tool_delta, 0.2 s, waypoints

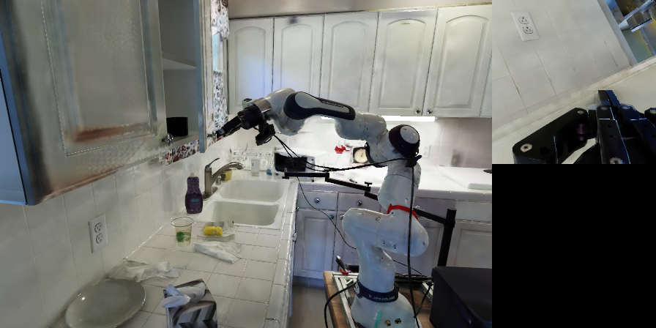R -101 124 929, -79 38 -47, 30 -43 -85, 0. Camera 826, 0 23 97, 100 0 0

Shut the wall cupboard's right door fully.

R471488518509495501499
